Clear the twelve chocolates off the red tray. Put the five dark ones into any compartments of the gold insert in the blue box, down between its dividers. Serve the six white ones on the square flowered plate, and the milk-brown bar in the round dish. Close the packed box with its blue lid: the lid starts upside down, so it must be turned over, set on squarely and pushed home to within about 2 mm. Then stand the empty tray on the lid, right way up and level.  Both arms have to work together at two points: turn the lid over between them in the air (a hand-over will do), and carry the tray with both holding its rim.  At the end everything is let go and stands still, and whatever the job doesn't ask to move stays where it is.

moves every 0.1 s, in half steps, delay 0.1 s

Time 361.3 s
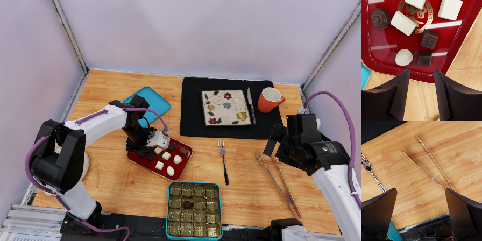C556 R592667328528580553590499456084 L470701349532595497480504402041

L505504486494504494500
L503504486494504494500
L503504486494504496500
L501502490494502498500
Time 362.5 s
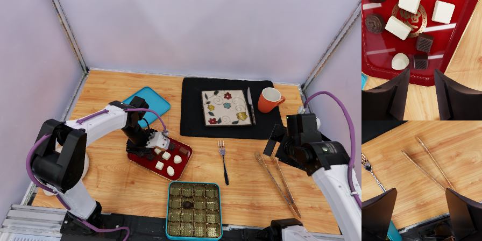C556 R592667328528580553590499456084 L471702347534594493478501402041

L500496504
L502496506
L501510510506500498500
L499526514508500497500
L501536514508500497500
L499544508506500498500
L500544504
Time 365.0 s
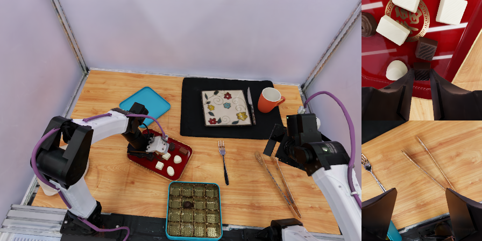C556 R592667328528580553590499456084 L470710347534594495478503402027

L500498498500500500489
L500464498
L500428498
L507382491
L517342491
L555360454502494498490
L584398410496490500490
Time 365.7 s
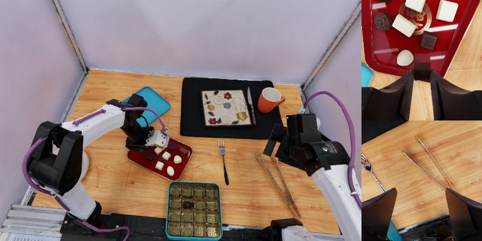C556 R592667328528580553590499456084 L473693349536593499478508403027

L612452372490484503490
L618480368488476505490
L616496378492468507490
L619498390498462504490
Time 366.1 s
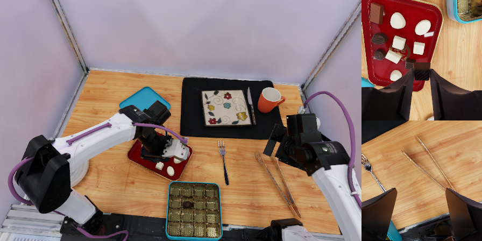C556 R592667328528580553590499456084 L492688327535593492475501403027

L626496400502462500490
L632498405504460498490
L633500415504462498490
L641492423506462494490
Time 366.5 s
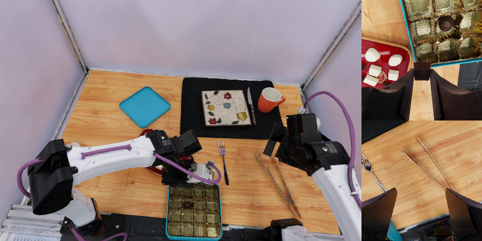C556 R592667328528580553590499456084 L509690307531595492482498402027

L626490440507468490490
L609490451507472490490
L573494477507476490490
L548496497507480490490
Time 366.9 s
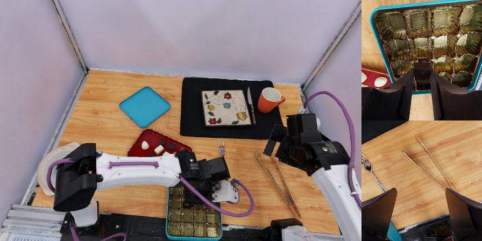C556 R592667328528580553590499456084 L523692296531595495490498401027

L531492510507484490490
L527488512507488490490
L523490511507490491490
L521490511508492493490
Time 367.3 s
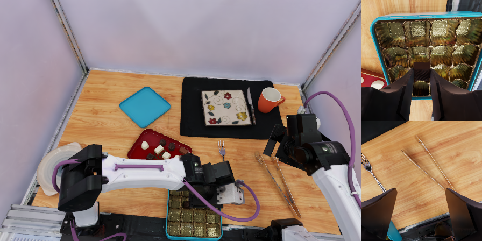C556 R592667328528580553590499456084 L525692296532595496494498400027

L519490509508492493490
L519490509506494494490
L518490507506494494490
L516490505504496494490
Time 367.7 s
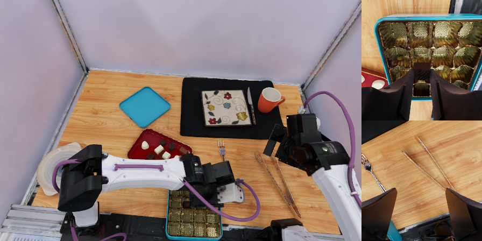C556 R592667328528580553590499456084 L526692297533594499496500400027

L514490501
L510492501
L506496500
hold
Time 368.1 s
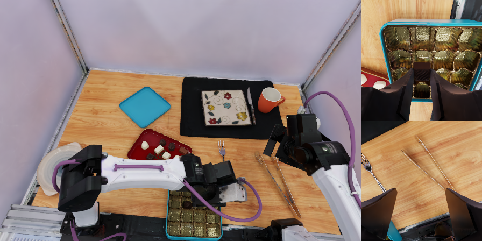C556 R592667328528580553590499456084 L528691297536593501497502400027

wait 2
L498520498
L498538500500502502490
L498554500
L490566499
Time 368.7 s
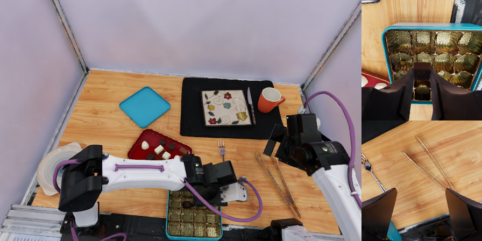C556 R592667328528580553590499456084 L529693297537593501497502400027

L488560497
L490548499
L494532498
L492526499
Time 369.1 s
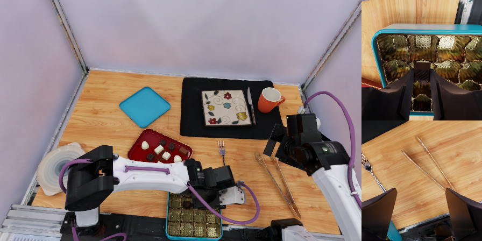C556 R592667328528580553590499456084 L529699297536593501497502400027

L488520499498502502514
L484518497498502504508
L482518497498502506506
L482516497498502506500
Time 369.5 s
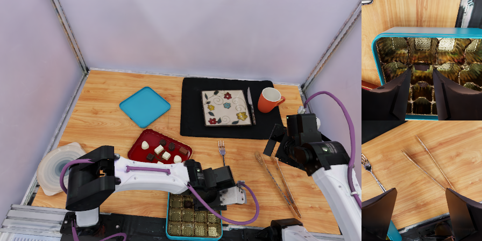C556 R592667328528580553590499456084 L530700297537593501497502400035

L482476497
L484434499
L452412531498480504500
L426394565500458500500
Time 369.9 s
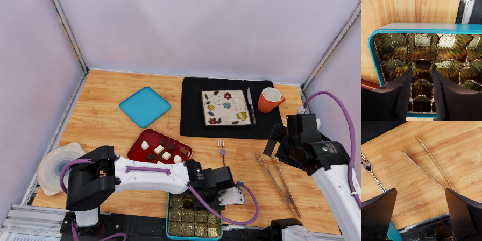C556 R592667328528580553590499456084 L528698297534594500497501400034

L390414603500434498506
L366444629500416498506
L346484632498408504505
L344504626496406506500
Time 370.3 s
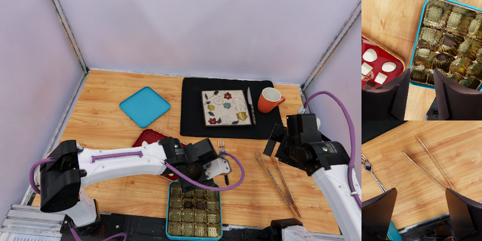C556 R592667328528580553590499456084 L512687315535593513533501405039

L354502626498406504507
L360494627500406502507
L370508621500414500505
L379526610500420500500
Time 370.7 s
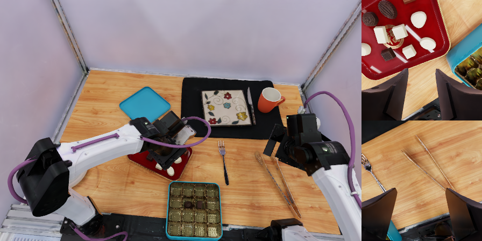C556 R592667328528580553590499456084 L491689336524594526573500431046

L414554572500444500500
L453572545502464500500
L485564523504482500500
L501544516506490498500
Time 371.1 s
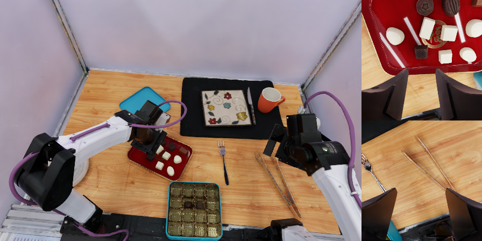C556 R592667328528580553590499456084 L479700344515595527587500450046

L505512520508494495500
L505498520510494495500
L501496514506494498500
L499498508
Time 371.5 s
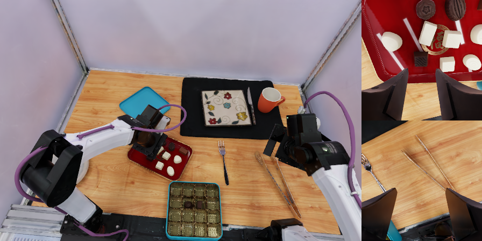C556 R592667328528580553590499456084 L480702345517594530587500451046

L496498506
L496498504
L496498504
L496498502
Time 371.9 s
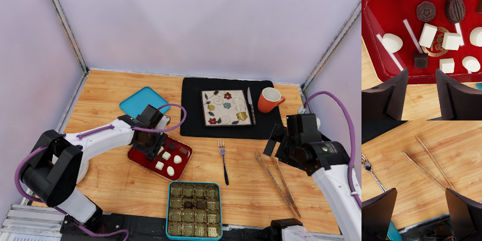C556 R592667328528580553590499456084 L480701346517594531588500452046

L496498502
hold
hold
L503512508502500498500
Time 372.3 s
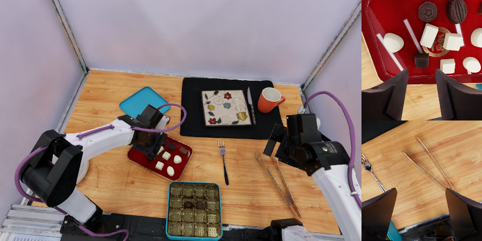C556 R592667328528580553590499456084 L480701346516594531588501453046

L507524516504500496500
L507534516
L507540512
L507534508
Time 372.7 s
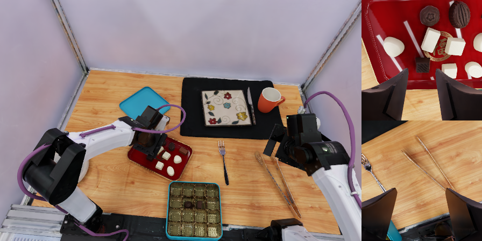C556 R592667328528580553590499456084 L480705347516593532588501453046

L506528506
L502520500500500500500
L498518494498500502500
L498512494
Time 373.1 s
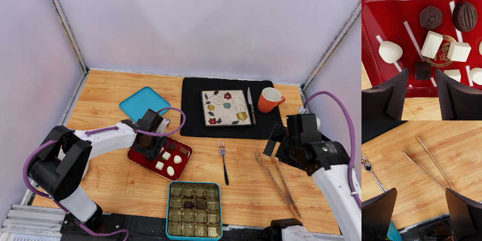C556 R592667328528580553590499456084 L480709347516593533589501454046

L498510494
L500508496
L500506496
L502506496
L502506498
L502506498
L500504498
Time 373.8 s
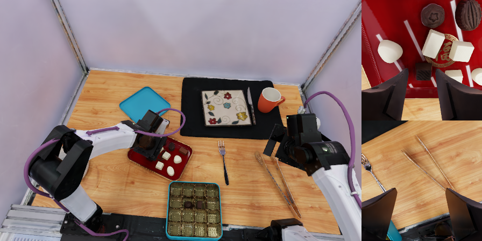C556 R592667328528580553590499456084 L480710347516593532589501454046

hold
hold
hold
L500498500500502500469
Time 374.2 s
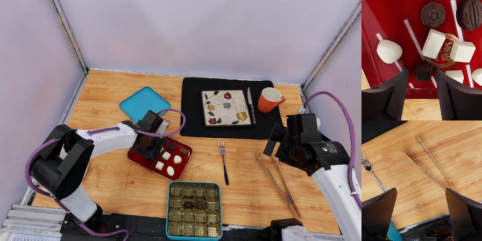C556 R592667328528580553590499456084 L480710347515594532589501454046

L500498500500502500469
L500498500500502500477
L500500500500502500489
L502498500500502500489
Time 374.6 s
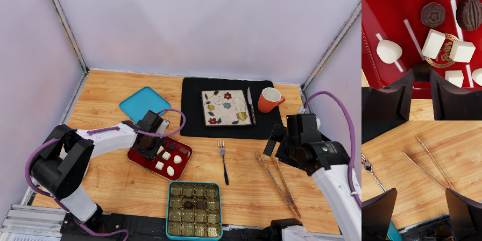C556 R592667328528580553590499456084 L480710347515594532589501454027

L500498500500502500489
L500460500
L500420500
L511374483500510500490
L524334474504518496490
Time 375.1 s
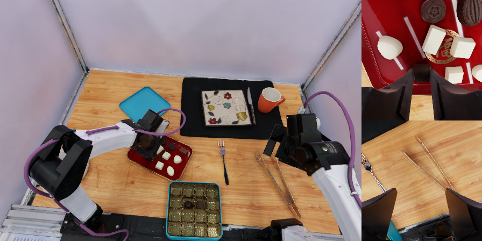C556 R592667328528580553590499456084 L480704347515594531589501454027

L549366421502548498490
L569418365496576504490
L583474322491598509490
L588500314491606511490
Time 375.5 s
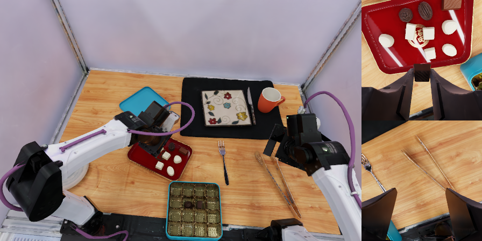C556 R592667328528580553590499456084 L491686334526592530571502430027

L585510320493604509490
L587506326496604506490
L588506336496594504490
L586508344496584504490
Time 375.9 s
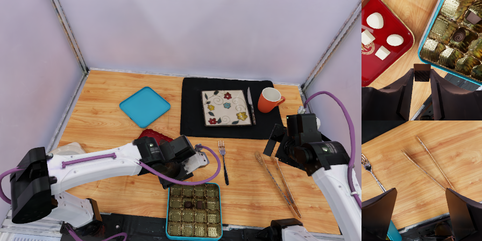C556 R592667328528580553590499456084 L505688305534593511524503403027

L580508373496560500490
L573502395498540496490
L550500439498520494490
L536500470497508492490
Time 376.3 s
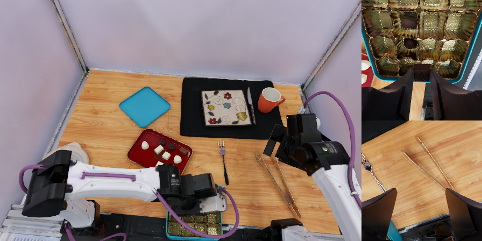C556 R592667328528580553590499456084 L513692287532595501496502400027

L525496490497500492490
L520492497497498492490
L516494497498498494490
L514494497
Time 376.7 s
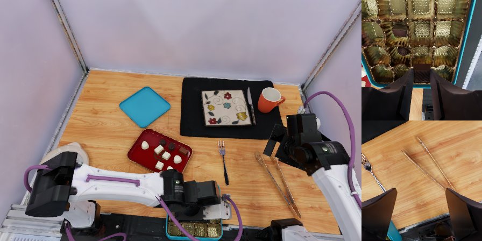C556 R592667328528580553590499456084 L515692286534594500495502400027

L512494495
L510494495
L510494495
L508494497
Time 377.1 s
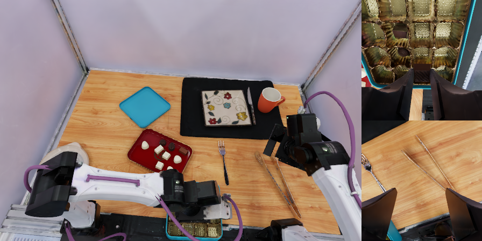C556 R592667328528580553590499456084 L515692286534594501495502400027

L508494499
L508494499
L506496498
L502498498
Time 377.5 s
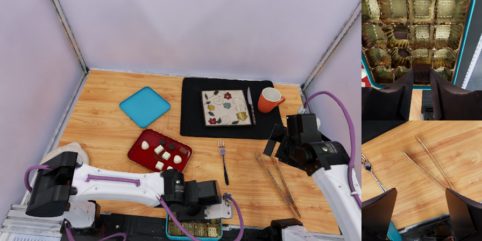C556 R592667328528580553590499456084 L516691286535594500496502400027

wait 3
L500520500
L500540502
L498554502
L492566501
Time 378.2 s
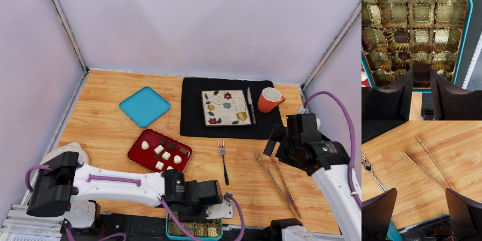C556 R592667328528580553590499456084 L518694286537593500496502400027

L490556501
L494544500
L496530500
L494524500
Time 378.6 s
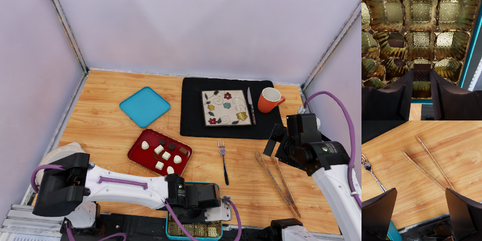C556 R592667328528580553590499456084 L517700286536593500496501400027

L490518501500500504514
L488516501500500504507
L484516501500500506506
L484514501
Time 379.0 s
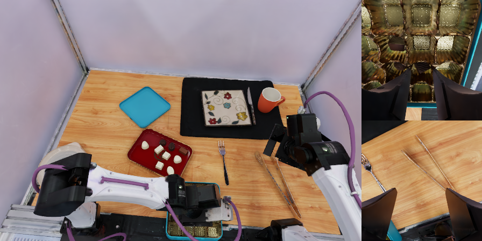C556 R592667328528580553590499456084 L518700286537593500496502400035

L484476501
L484440501
L471416542498482506500
L463396585500466502500
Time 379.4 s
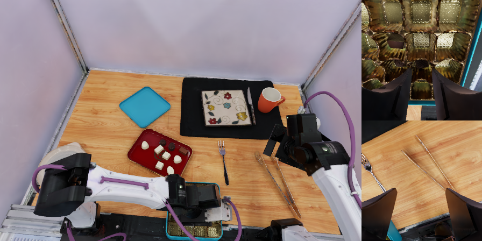C556 R592667328528580553590499456084 L517697286534594500497501400034

L449416636500444498500
L432446659500432500500
L425476665500428504500
L427488665500428504500
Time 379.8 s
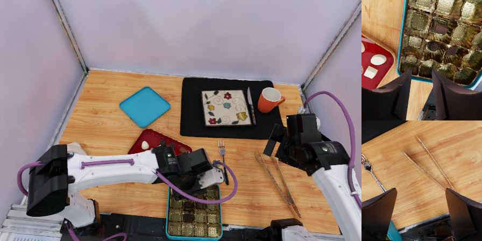C556 R592667328528580553590499456084 L510689310534593510529500404034

L433488665502430502508
L439488668502430502508
L443488672504428502506
L443490674504428502500
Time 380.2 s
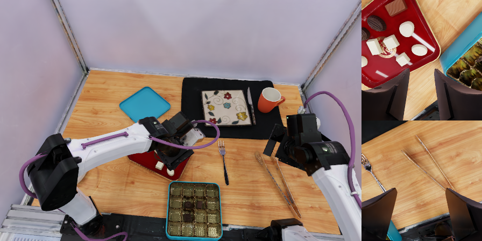C556 R592667328528580553590499456084 L500689337527594521563499422042

L444506660504432502500
L445524648502436502500
L462548601502454502500
L482562567504470502500
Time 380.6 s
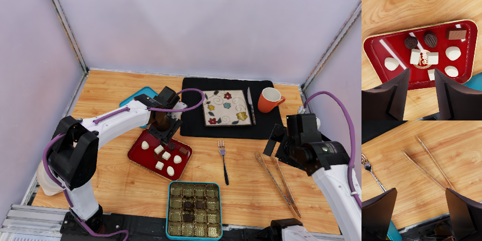C556 R592667328528580553590499456084 L491695359518595527585499447042

L498546538508484499500
L505530522508492499500
L501512514508496499500
L499502512508496501500
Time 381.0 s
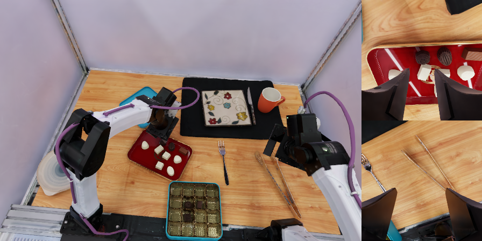C556 R592667328528580553590499456084 L491701363517594528588499452042

L497500510506498502500
L496498506504498502500
L494496506
L496496504
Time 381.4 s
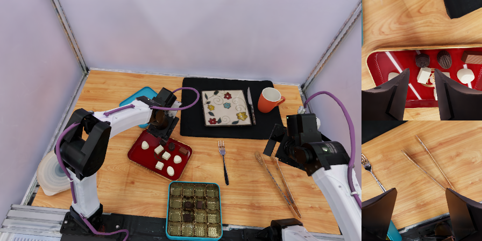C556 R592667328528580553590499456084 L492702364517594530588499452042

L494496504
L496496502
L496498502
hold
